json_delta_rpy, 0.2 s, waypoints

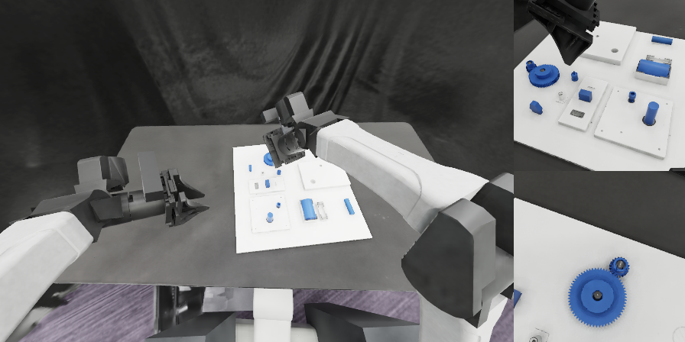R 495 -41 72, 52 23 -82, 39 -92 -1, 46. L 344 182 130, 37 -82 -43, -91 -41 0, 35. Camera 157 37 547, 54 1 -84, -4 -100 -4

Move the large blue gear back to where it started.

{"right": {"position": {"x": 12.1, "y": 4.7, "z": 3.2}, "rotation": {"roll": 1.1, "pitch": -2.8, "yaw": -0.1}}, "left": {"position": {"x": -0.2, "y": -0.2, "z": -0.1}, "rotation": {"roll": 0.0, "pitch": -0.1, "yaw": 0.0}, "grip": 0.49}}
